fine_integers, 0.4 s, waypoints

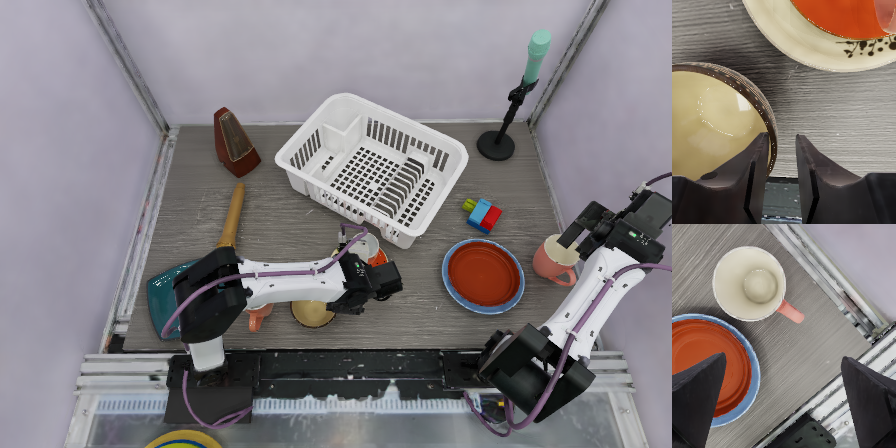R 185 -485 208, 44 -42 -79, -70 -71 0, 88. L 140 22 63, 41 10 -91, -8 -99 -15, 22. Camera -168 14 966, 50 2 -87, 0 -100 -2
18528,-48482,20755,25601,-10518,8699,8795,14046,2199,6300,-29433,1657,-6157,2188

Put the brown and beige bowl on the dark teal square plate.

18512,-48467,20737,25677,-10474,8638,8862,14130,2721,5741,-29122,1929,-5839,0
